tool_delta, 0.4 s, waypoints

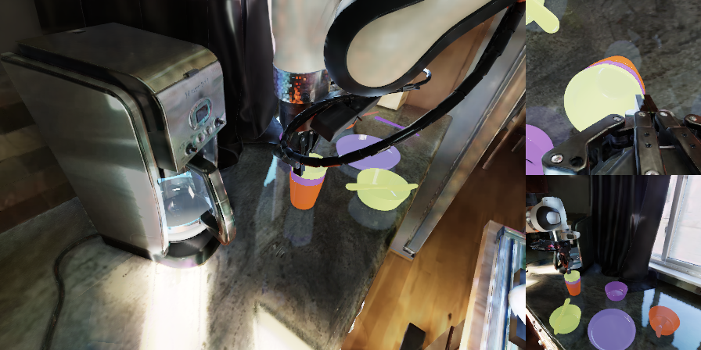R 84 324 429, 11 99 8, -70 14 -70, 3. Camera 446, 2 62 78, 100 -3 0

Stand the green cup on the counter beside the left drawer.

R511492411499499501497
